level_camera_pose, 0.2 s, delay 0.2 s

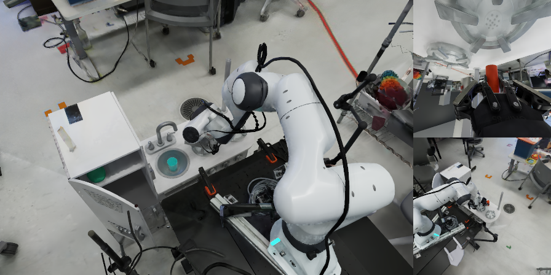R 7 1158 913, 19 64 74, -97 0 25, 32. Camera 1240, 0 82 57, 100 0 0
R502789478519564574403500525032

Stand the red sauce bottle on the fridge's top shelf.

R501790479519564575403500525000
